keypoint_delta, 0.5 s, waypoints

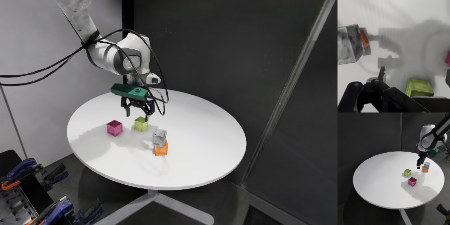R -95 397 664, 2 100 1, -94 1 33, 84. Camera 522, 5 47 88, 99 -11 0

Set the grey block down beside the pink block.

R609485435505503522485499472
